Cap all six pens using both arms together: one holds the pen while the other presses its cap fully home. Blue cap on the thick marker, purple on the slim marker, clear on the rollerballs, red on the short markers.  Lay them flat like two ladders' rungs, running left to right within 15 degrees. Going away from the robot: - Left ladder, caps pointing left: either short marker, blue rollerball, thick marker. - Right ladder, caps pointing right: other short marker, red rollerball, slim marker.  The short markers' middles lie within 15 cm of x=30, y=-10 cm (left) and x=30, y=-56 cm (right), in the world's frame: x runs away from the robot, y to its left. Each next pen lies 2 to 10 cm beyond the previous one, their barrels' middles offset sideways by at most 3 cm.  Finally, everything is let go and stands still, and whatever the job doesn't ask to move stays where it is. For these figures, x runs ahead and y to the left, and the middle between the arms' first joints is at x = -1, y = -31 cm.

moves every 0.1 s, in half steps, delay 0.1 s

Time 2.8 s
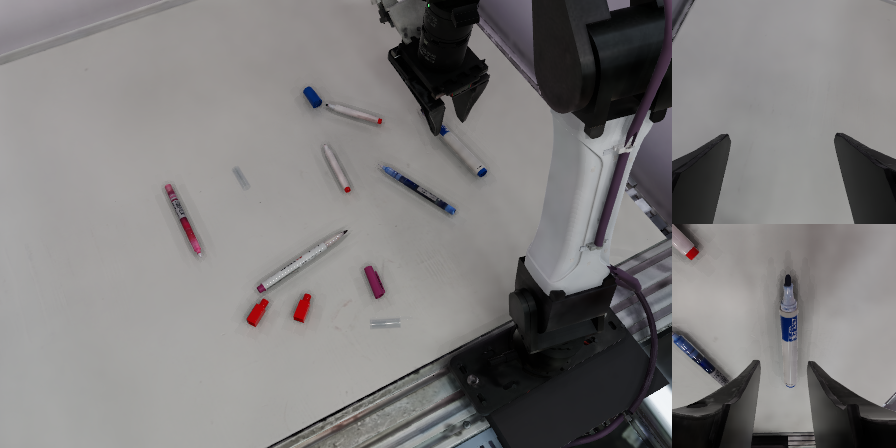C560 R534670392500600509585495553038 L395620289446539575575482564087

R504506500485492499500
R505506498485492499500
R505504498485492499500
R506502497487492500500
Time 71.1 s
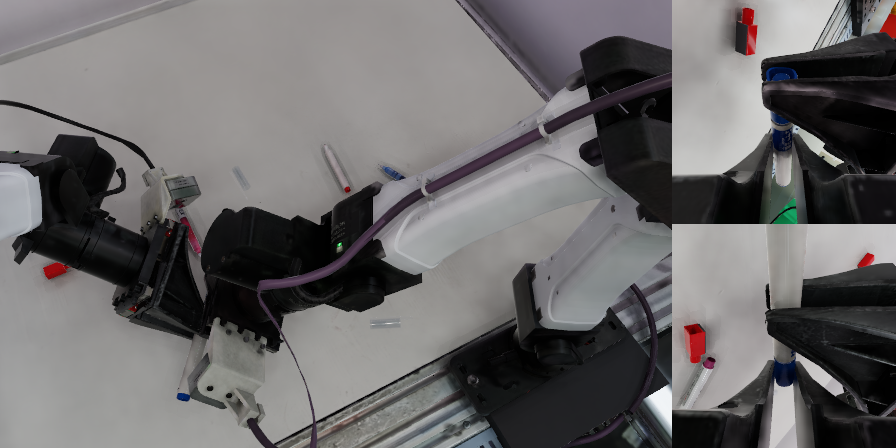C560 R462662327433574509427433512015 L463662313579560486560420491014

R497496514 L497496494
R500500513 L498498495
R502500510 L501500494
R502502510 L501500494
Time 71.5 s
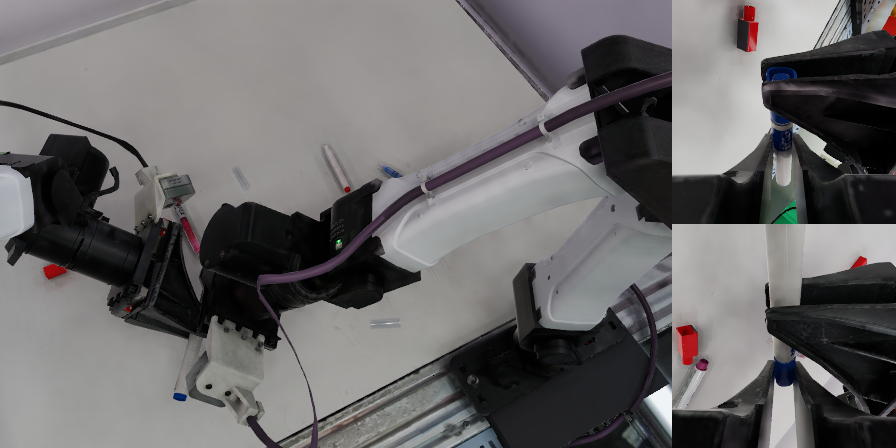C560 R461661327433573508427432511015 L462661313579561488560421490014

R503502508 L501500494
R503502508 L501500494
R503502508 L501500494
R503502508 L501500494
R503502508 L501500494
R503502508 L501500494
R503502508 L500500496
R501502507 L500500496
R502502505503504499520 L498500495
R503502508503504499521 L500500496
R503502506503504499519 L500500496
R499504488 L502498505
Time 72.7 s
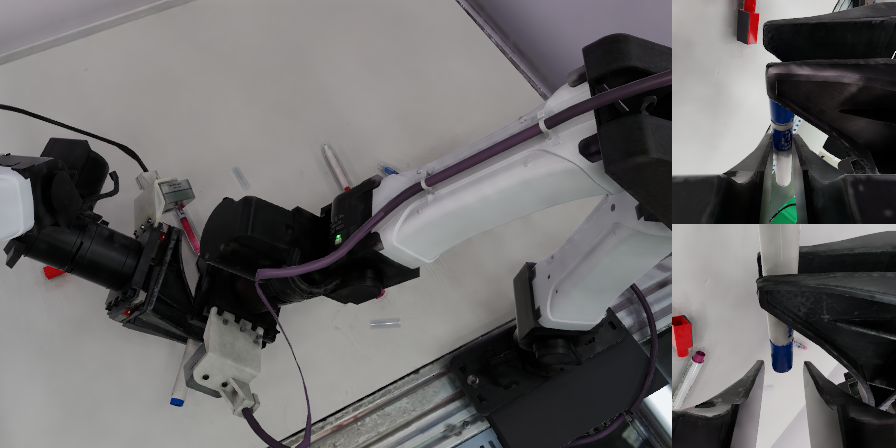C560 R462661332433573515428432514034 L461661311578561485560421493014

R494506472496490500500 L503498515505498498490
R495506475496490500500 L502498517505498498490
R495506475496490500500 L502498517505498498490
R511488479496492500500 L502498517505498498490
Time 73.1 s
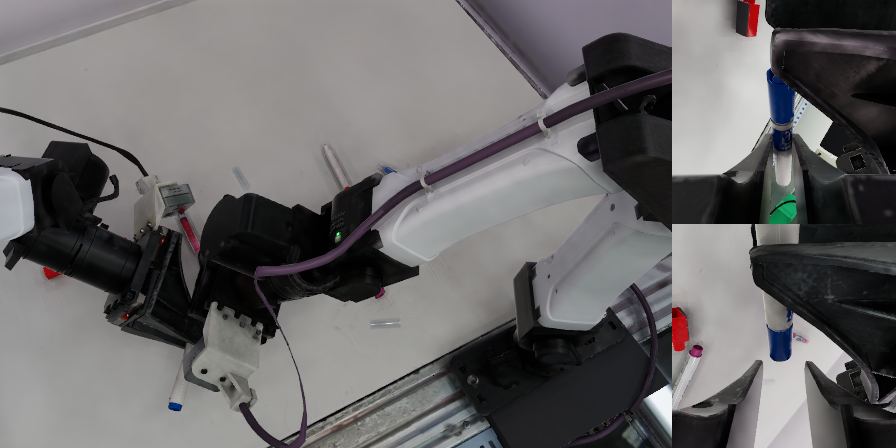C560 R462661331433573515428432514034 L461661310578561484561421493014

R528472481496494500500 L503498515505498498490
R546460495491504491500 L504498513
R561452505488514485500 L503498511
R551470506489512483500 L483496502495488506490
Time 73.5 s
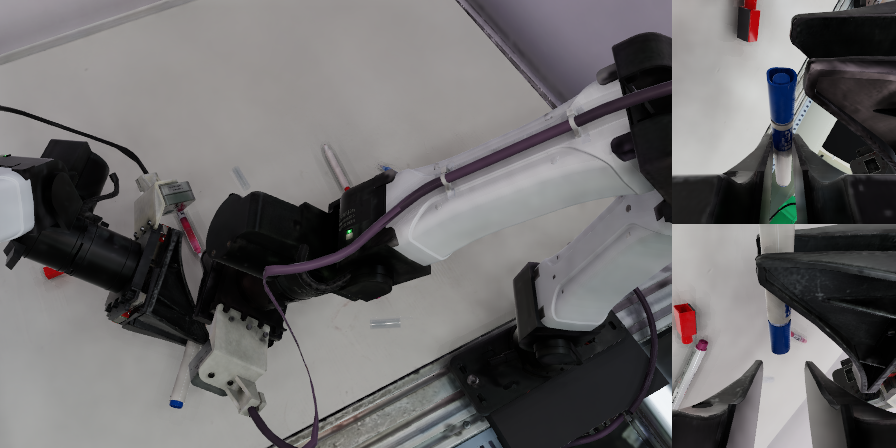C560 R465656329434574513427433515034 L462662312578561486560421491014

R537490506492510485500 L464498495486476513490
R530510502493504487500 L450498496479464518490
R525510504496504491500 L439500500476456524490
R532502512490512485500 L438504506474452525490
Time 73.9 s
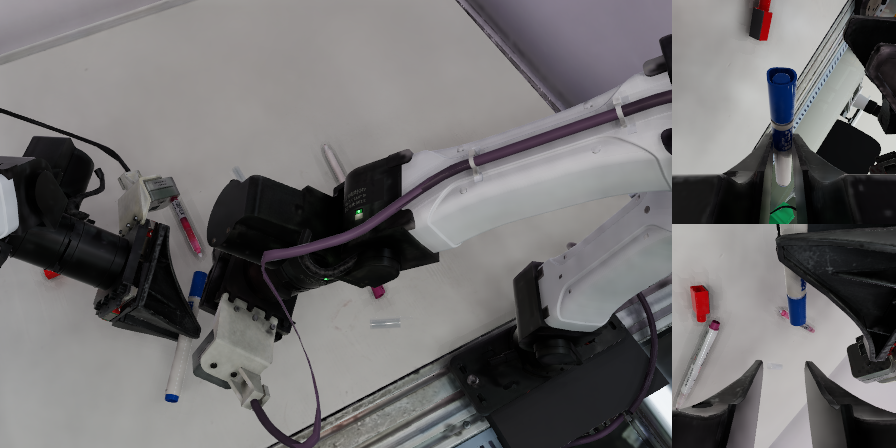C560 R468655329439578512424437519034 L457660313576564493565424503014

R544498523484522478500 L442508512472452524490
R553500532481530472500 L446512517470452523490
R558506532478534468500 L447512520470450523490
R563526531477536463500 L449510525470450523490
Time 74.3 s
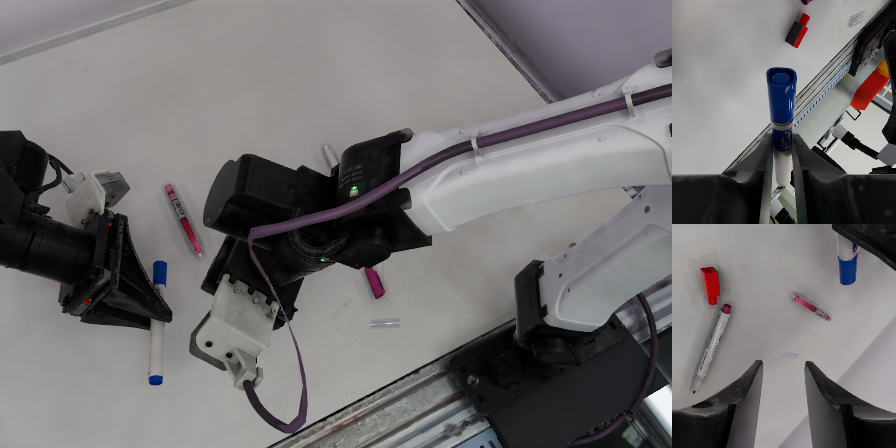C560 R473652333446583514423445532034 L449660317570571502568432526014

R565542527475536457500 L449506532472450524490
R564552524475538457500 L448504538475450523490
R560552523474538459500 L447502545475448521490
R557552521475538462500 L448504543475448521490
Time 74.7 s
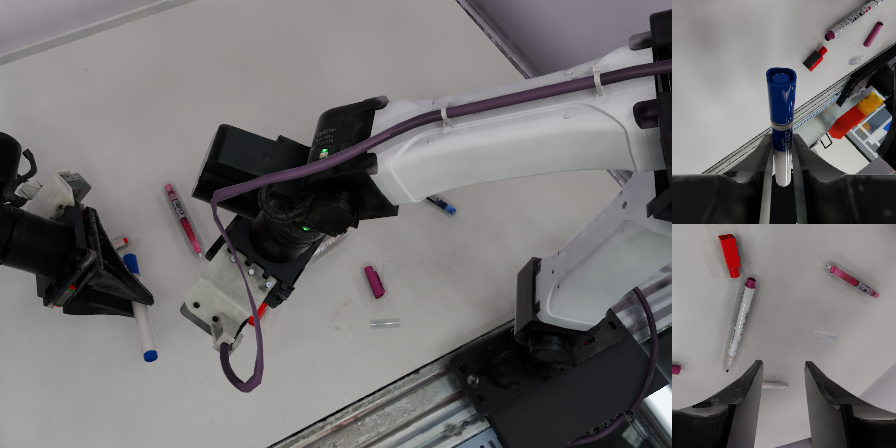C560 R479658338465593513422463551034 L443660322562578509566442548014

R552550521475538462500 L447508545473446522490
R548552516475536462500 L447512545473446522490
R544554514476536460500 L447516545471446521490
R543560509476536460500 L446524542467444519490
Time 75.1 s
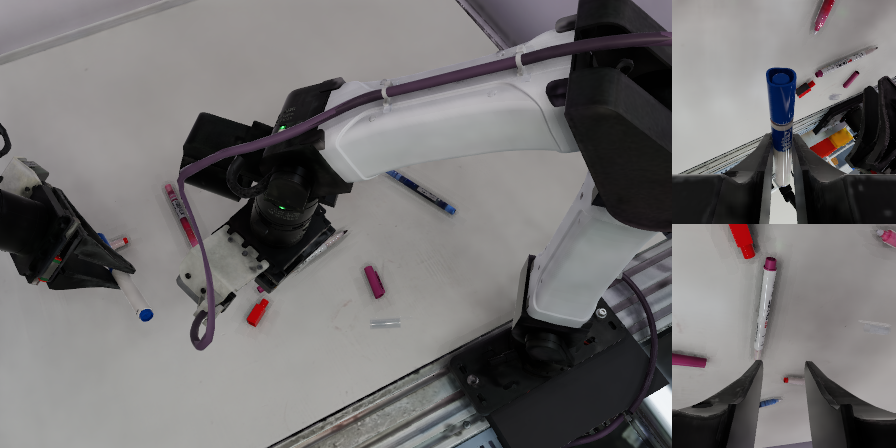C560 R484665343482598509429481568034 L437658331553583517557451566014

R540562505477536458500 L447528540466444518490
R535544498483526468500 L447530537466444518490
R529524492486516479500 L447530537466444518490
R525504491492508489500 L444530538468442517490
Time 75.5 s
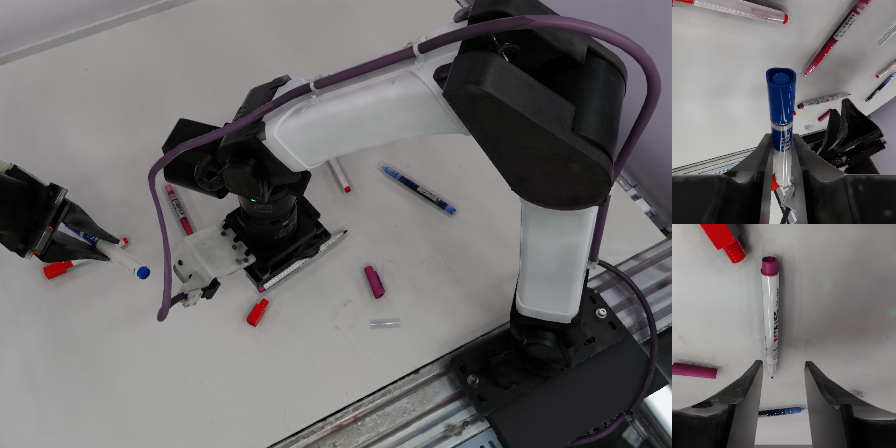C560 R486673344498600503438496578034 L431658339542588520542461582014

R520498492493504492500 L444530538468442517490
R519498494495502493500 L444532538468442517490
R516498495494500495500 L444532538468442517490
R516500495496500495500 L443534540468440517490
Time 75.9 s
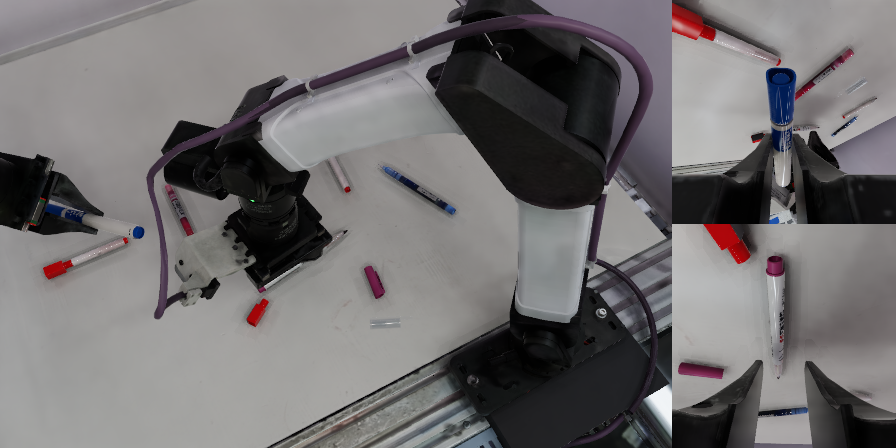C560 R487673344499600502439498579034 L425658347531592522522470593014

R513500498 L442538537468440517490
R508500497 L440538536469440520490
R504500497 L441540535469440520490
L441542535471440521490
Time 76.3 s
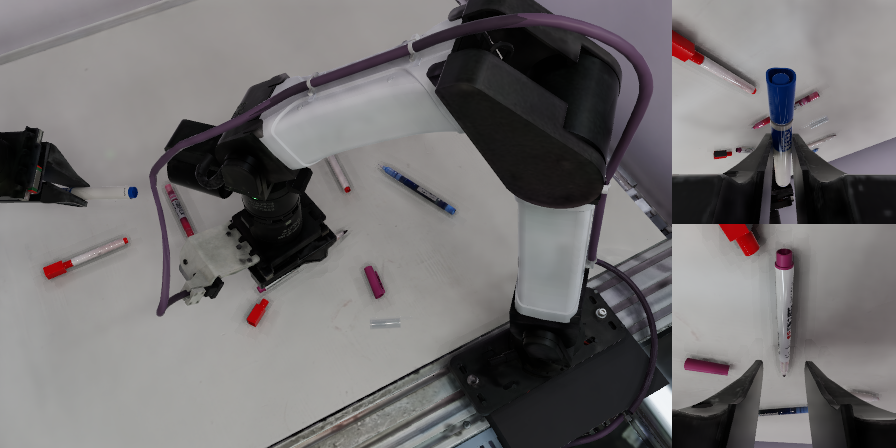C560 R488673343501600500439500579034 L419659356520596521499478598014

L439544534472440519490
L442548533474440520490
L443550531474440520490
L441556535475442521490
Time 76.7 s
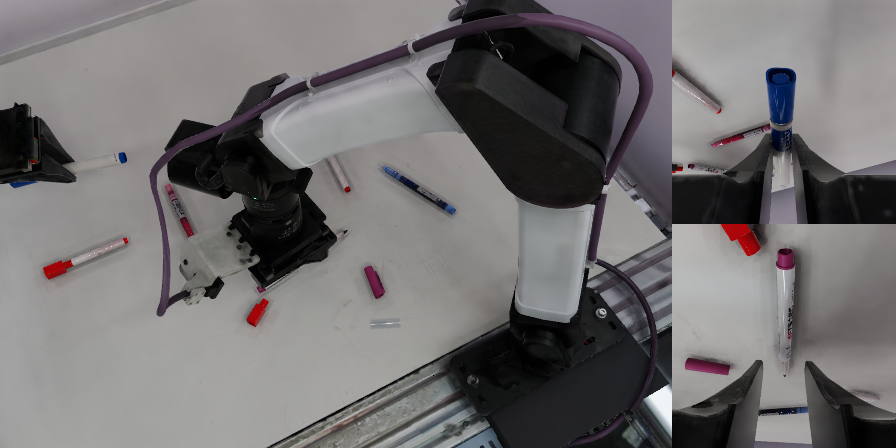C560 R488673343501600500439500579034 L412661366509598519475483595014

L441558535476446519490
L451556520477458517490
L459564506479472514490
L469566495479482509490
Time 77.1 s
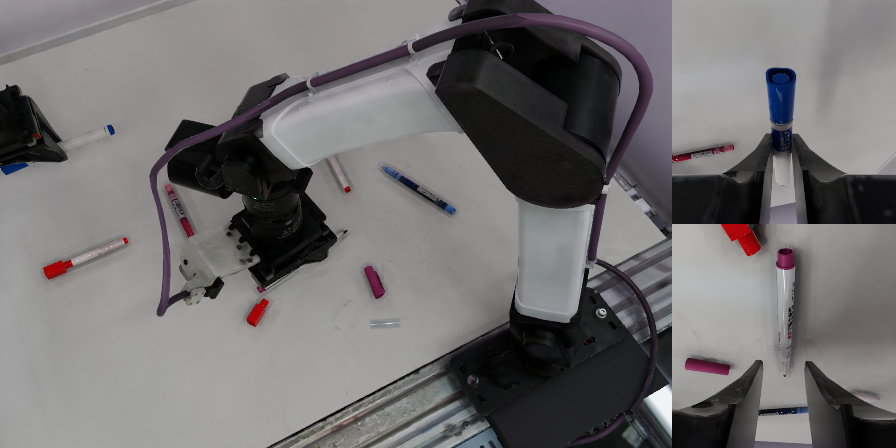C560 R488673343501600500439500579034 L406665374500598517458484589014

L471566494482488509490
L473564495485490508490
L476558490486492506490
L477552488487494507490
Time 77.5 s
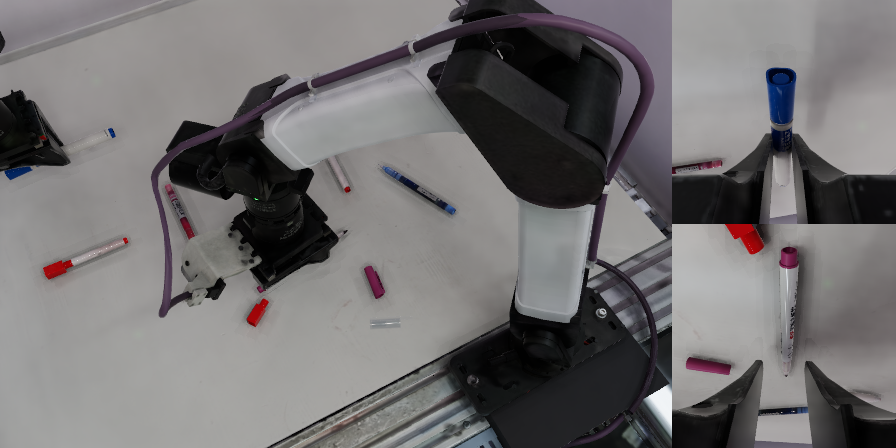C560 R489673343501600500439500579034 L405670375499599514455487588014

L477546488489494508490
L477548488489494508490
L477550488491494509490
L478554486489496508490
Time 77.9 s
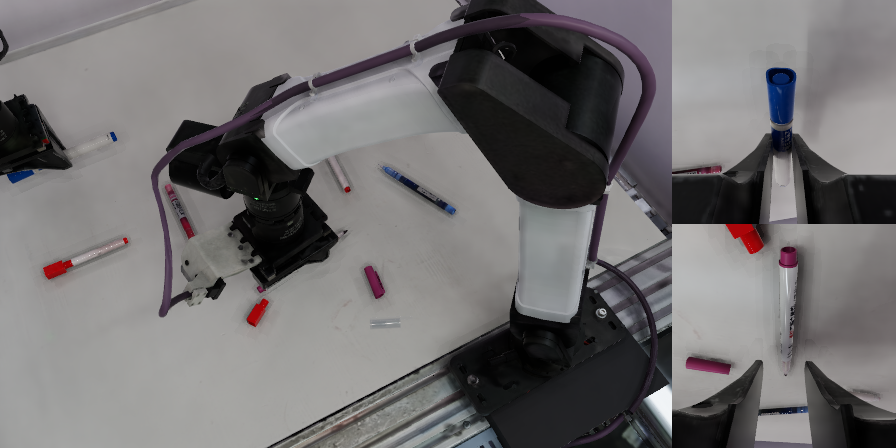C560 R489673343501600500439500579034 L405671376499599514455487588014

L479560484489496508490
L479558480487496507490
L480556478486496506490
L480550478486496506490
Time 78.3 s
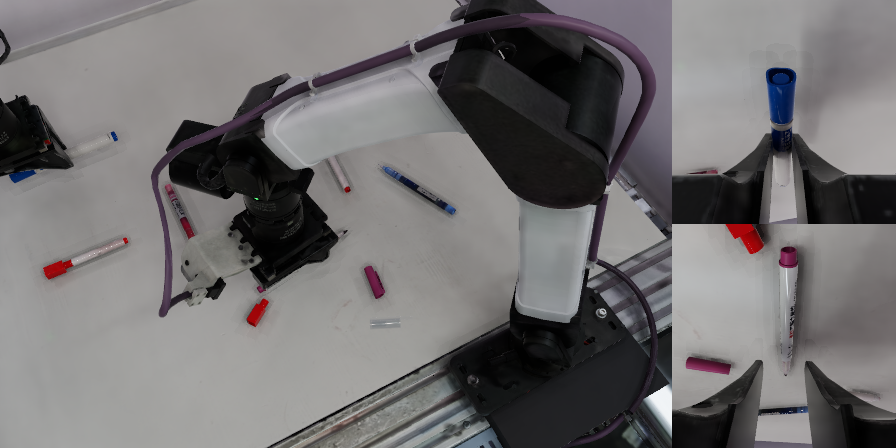C560 R489673343501600500439500579034 L405672376499599515455486588014

L479548480487496507490
L479548480487496507490
L479546480487496507490
L482544479488496505490
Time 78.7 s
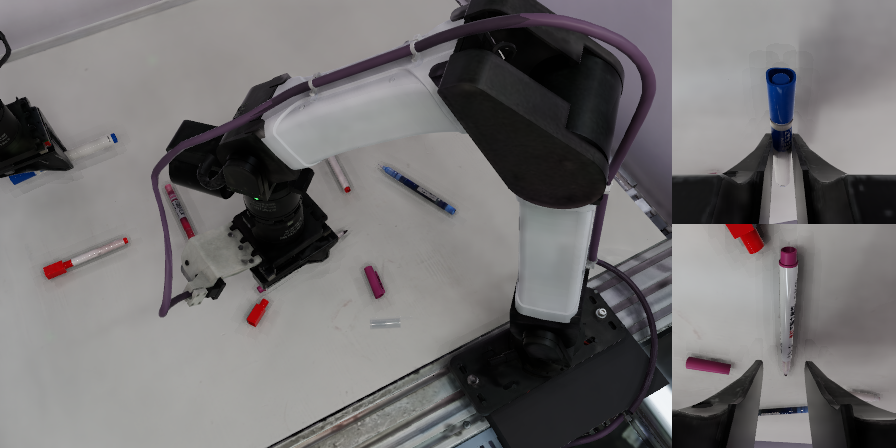C560 R489673343501600500439500579034 L404674376497599514454486588014

L489534483489496503490
L494516490495498502490
hold
L502494501
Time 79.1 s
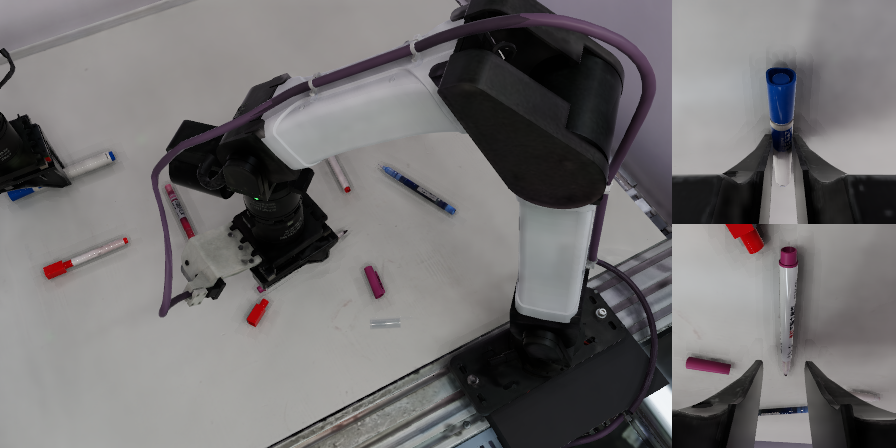C560 R489673343501600500439500579034 L402679374496600509453490588014

L502494501
R503512504 L502494501
R503520504500502500500 L502494501
R503528506 L502494501
R498528508500504500500 L502494501
R494528511 L502494501
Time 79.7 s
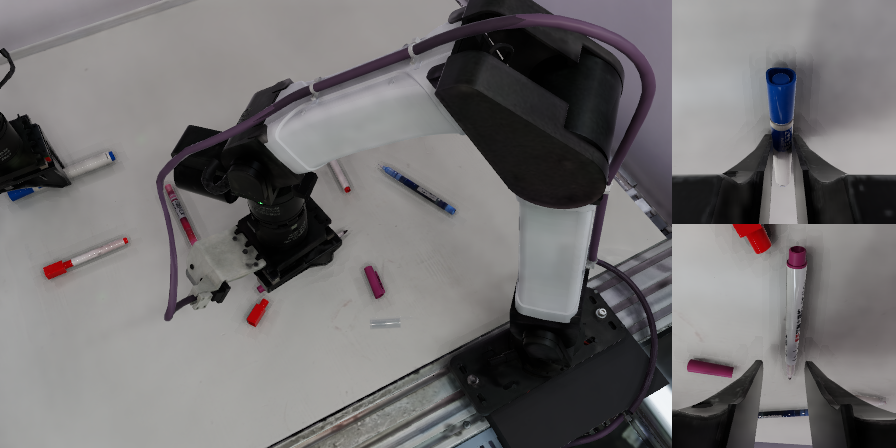C560 R490674343501600500439501579034 L402679374496600509453490588014

R495524509 L502494501
R499526506 L502494501
R500530504 L502494501
R501530503 L502494501
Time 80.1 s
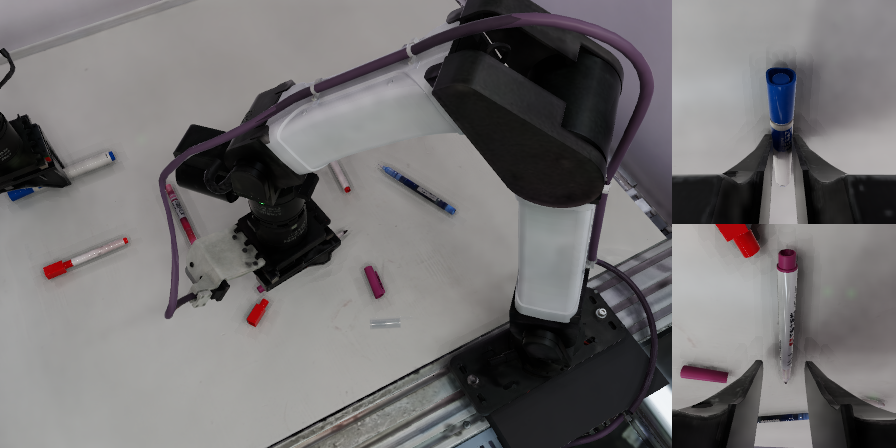C560 R489675344500600500440499580034 L402679374496600509453490588014

R500530504 L502494501
R501528503 L502494501
R500526504 L502494501
R501524503 L500496500
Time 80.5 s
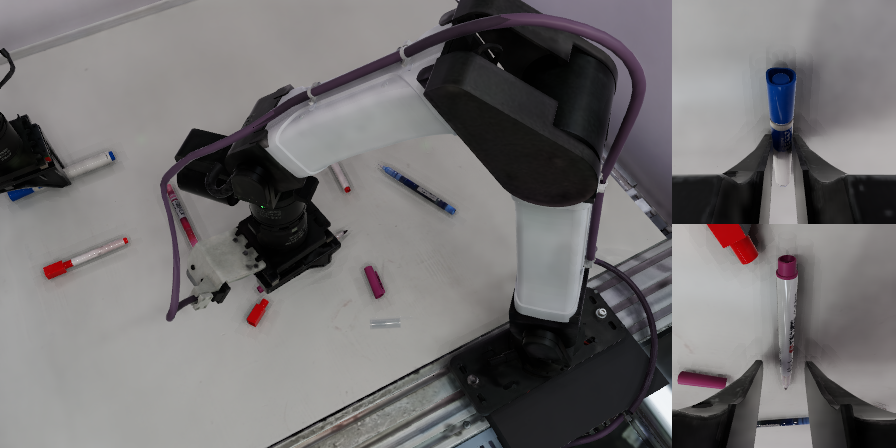C560 R489677344500600500440499580034 L402679374496600509453490588014

R501522503 L499496502
R501520503 L499494502
R501520503 L499496502
R503520504 L499496502
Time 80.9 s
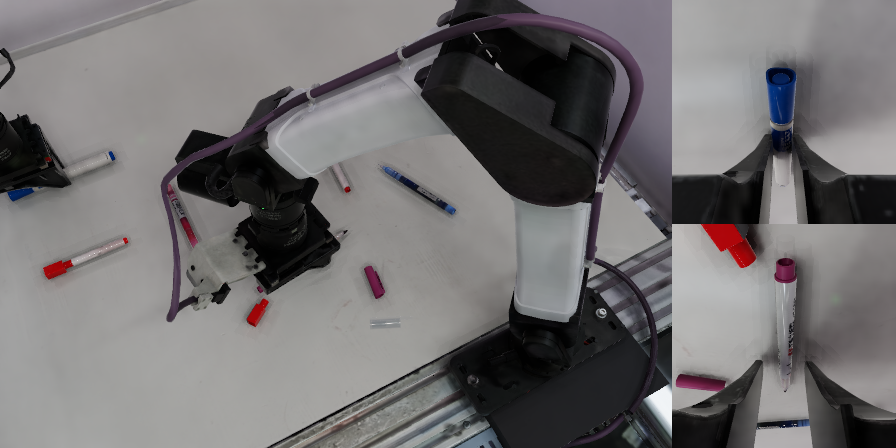C560 R489678344500600500440499580034 L402679374496600509453490588014

R503516504 L498496504
R501508503 L499496502
R499506502 L499496502
R501506503 L499496502
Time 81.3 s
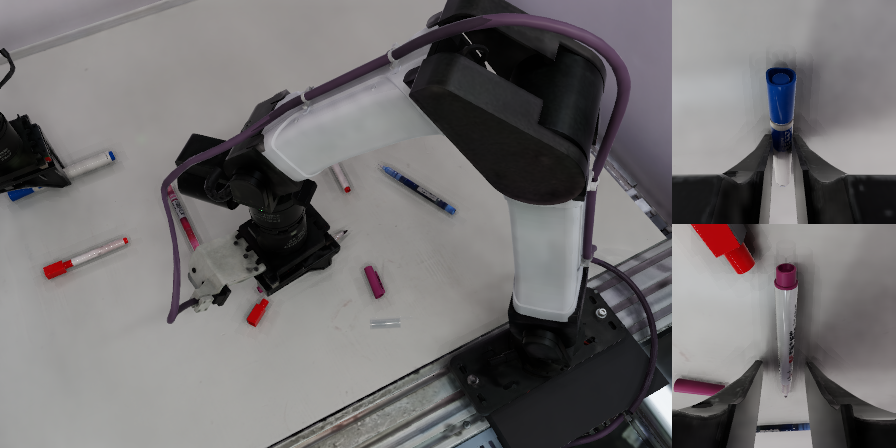C560 R489679344501600500440501580034 L402679374496599509453490588014

R501506503 L499496502
R501506503 L499496502
R499506502 L499496502
R499506502 L499496502
R501506503 L499496502
R501506503 L501496503
R501506503 L501496503
R499506502 L499496502
R499506502 L499496502
R501506503 L501496503
R501506503 L504496502
R499506502 L504496502
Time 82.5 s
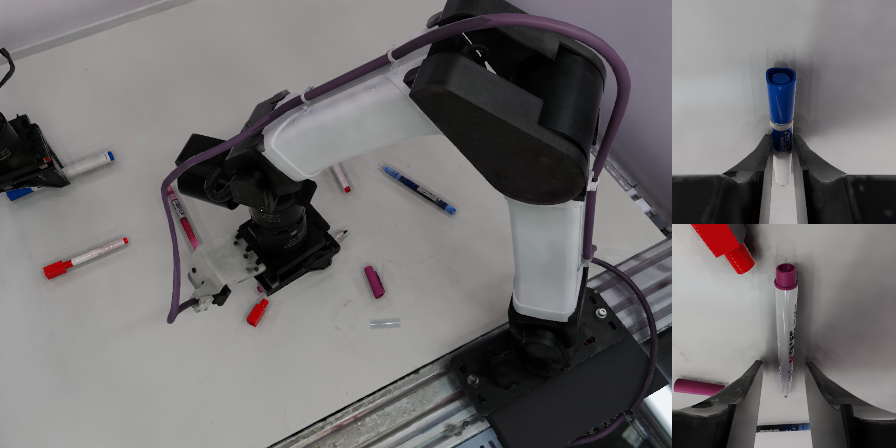C560 R489679344501600500440501580034 L402679374495599509453489588014

R499506502
R501506503
R499506502
R501506503
R501506503500502500466
R499506502500502500466
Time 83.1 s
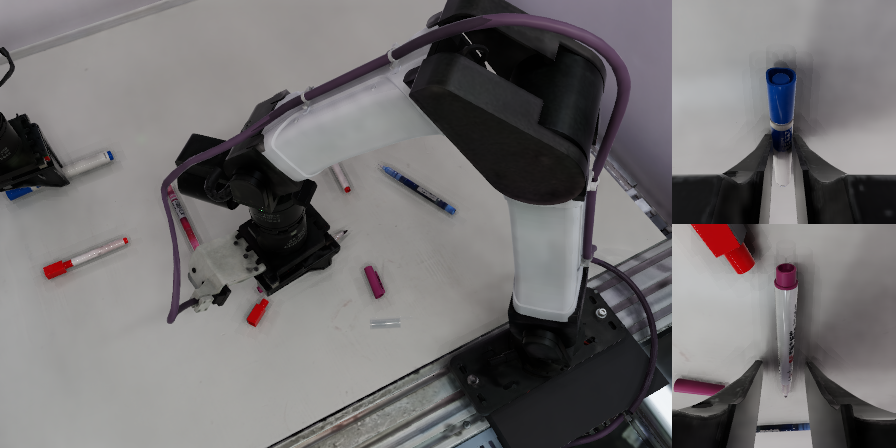C560 R489679344500600501440500580024 L402679374495599509453489588014

R503506499499502497477
R507506495497500496492
R507506495497500496492
R507506495497500496492
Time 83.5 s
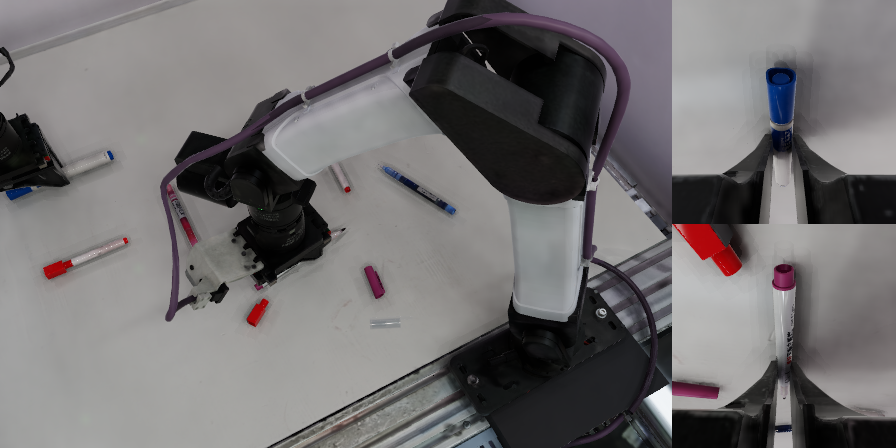C560 R488679345499600501440499580009 L402678374495599509453489588014

R507506495
R507506495
R507506495
R507506495
R507506495
R507506495
R507506495
R507506495
R507476495 L500500500499500502520
R507446495 L498500499499500502520
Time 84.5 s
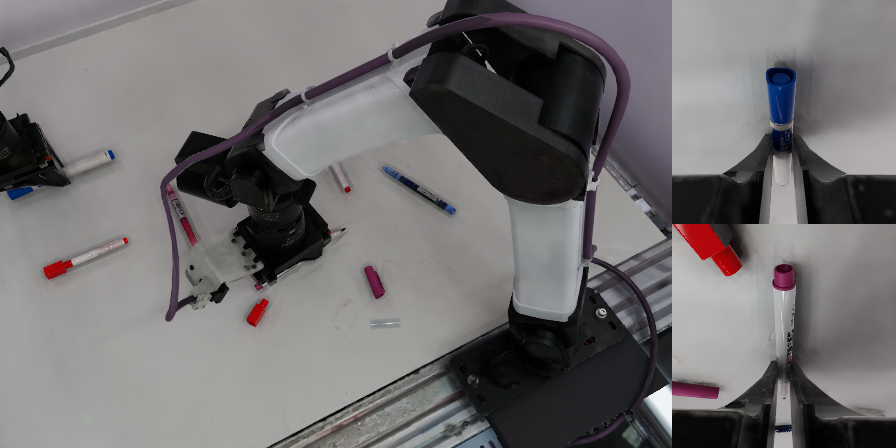C560 R488679345499600501440499580009 L402678374496599510453490588015

R506440497 L498500499499500502518
R509410518496504500492 L497462496
R510388541494508503492 L498420495
R519392564490514506492 L518412487499508502500
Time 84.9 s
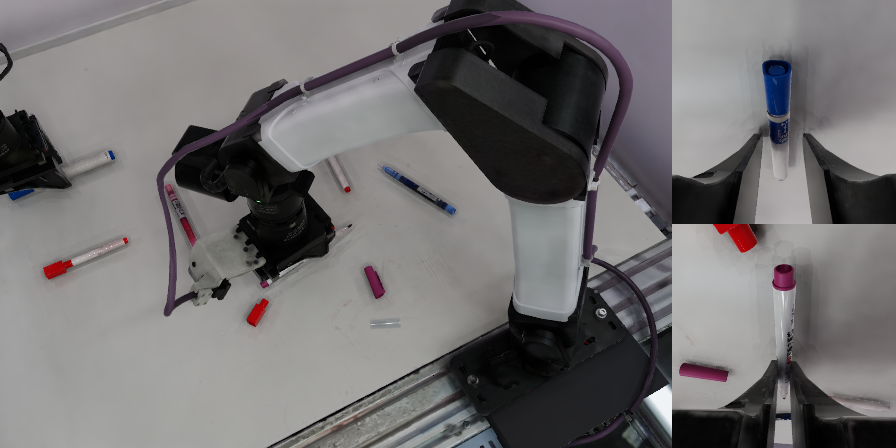C560 R491673347504600498442504582009 L402673376495599512453487587033

R526408575487516507492 L540434471495516502500
R536432569487514504492 L560474450484524501500
R540452566485512503492 L579492449484532501506
R533464567484510505492 L589498452487538502506
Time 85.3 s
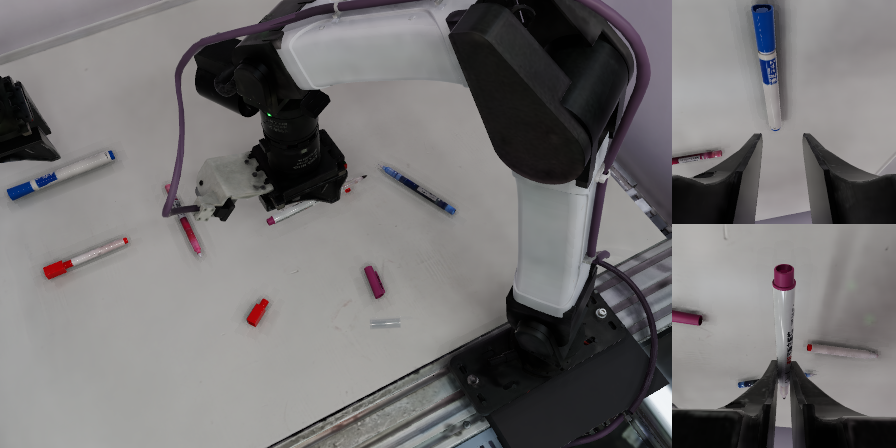C560 R496663360501600494453506588009 L407662374496599514459485590034

R530474568482508504492 L587500451489538503500
R528484571481508506492 L582496459495540504500
R528484571483508507492 L578496467498540504500
R526484570484506510492 L575502469500540504500
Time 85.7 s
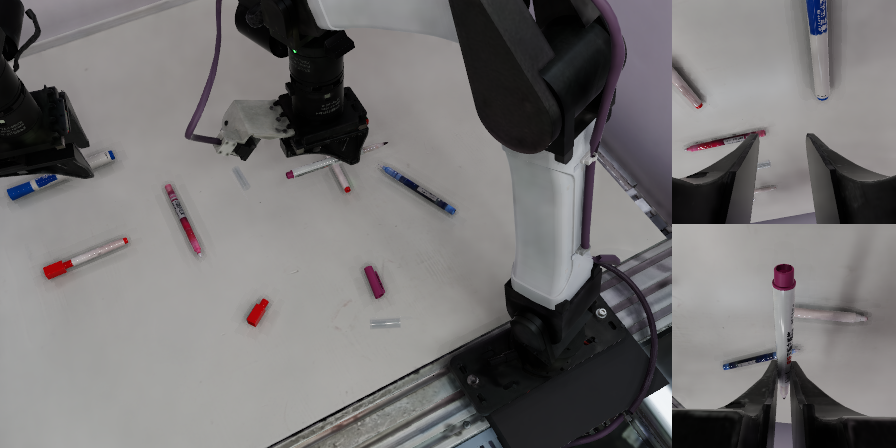C560 R502663374499599487462512592009 L420660367497599510476490597039

R526486570485506510492 L577506470500540504500
R526488572485504512492 L577510470500540504500
R524490567485504512492 L576508472500540504500
R522490561487502511492 L578508471500542504500
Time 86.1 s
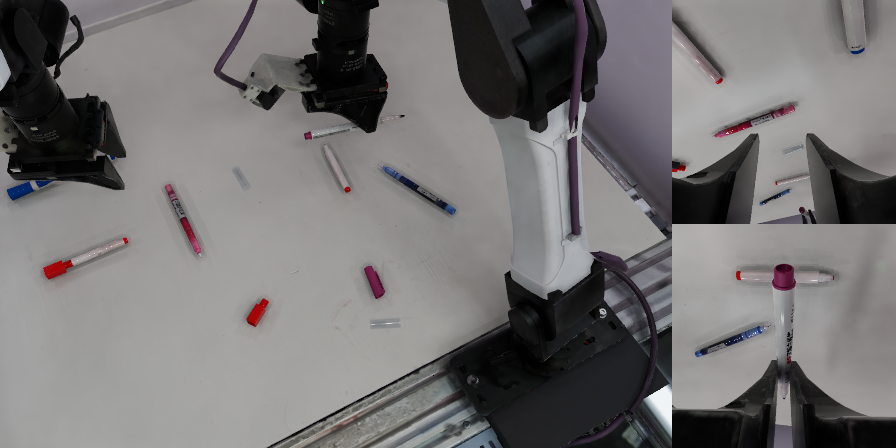C560 R507664387494598482468516594009 L432660363498599510494490599039

R519490555487500511492 L582508468500544504500
R512488538490498511492 L571510472500538504500
R501484519491496509492 L575512469499540506500
R496482498492494507492 L576512467500542504500
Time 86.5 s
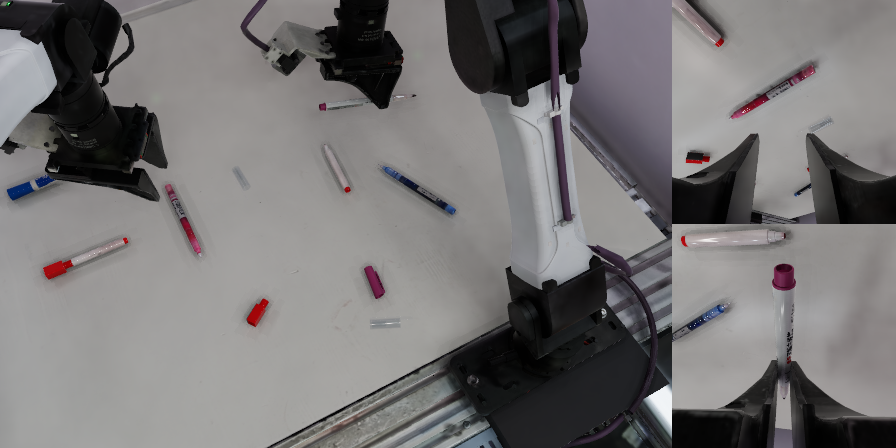C560 R512666397491597478471518594009 L444659359499599511513489599039

R489478490495494506492 L565514471499536506500
R489478490497496505492 L569514466499540506500
R489480492497496505492 L574514466502540505500
R489480492497496505492 L562514472502536505500
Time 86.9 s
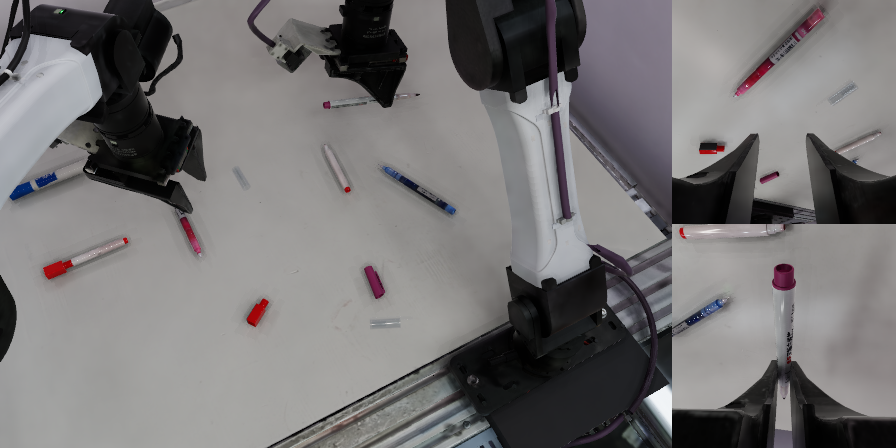C560 R512665396490597476470520593009 L455660355500599511531489594039

R491480495 L569516468502538505500
R492484498 L572516470502542505500
R495490497 L561516473501536507500
R496494498 L569518471501540507500
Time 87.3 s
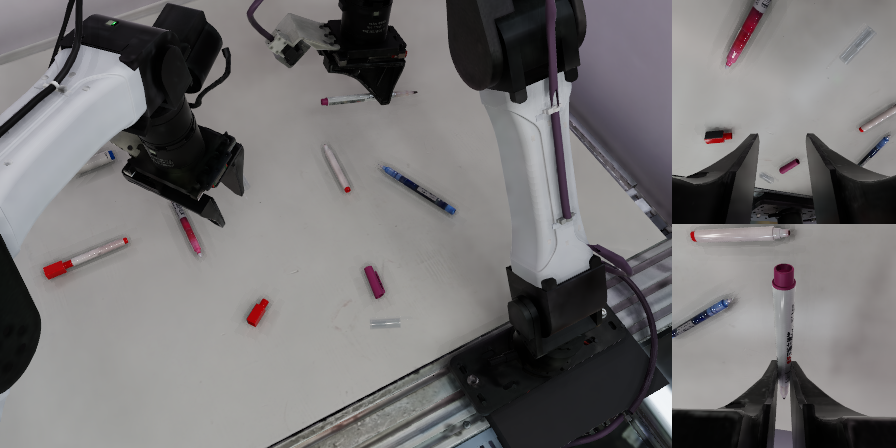C560 R511663396489596475469520593009 L467660350502599511548489587039

R498496499 L573520473501542507500
L563522479501536507500
L568532477500538509500
L569546471494540511500
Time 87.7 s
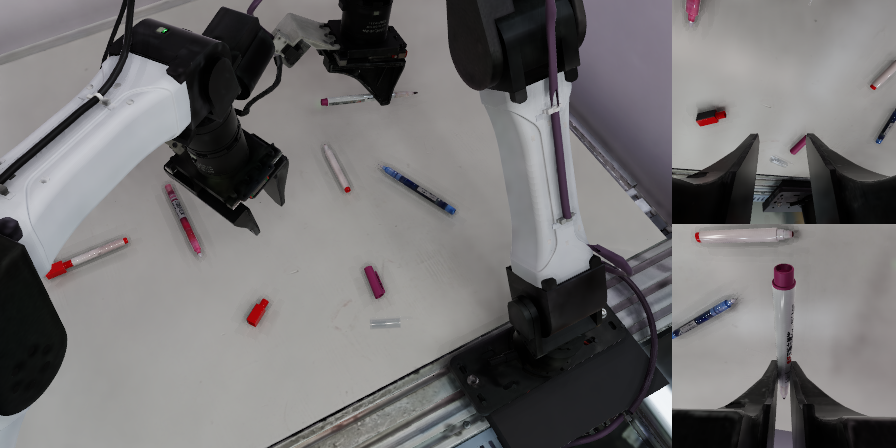C560 R511663395489596475469521593009 L478657347505599516563485576039

L560556472494536512500
L565560466493538514500
L567560463493540514500
L560552468494536512500
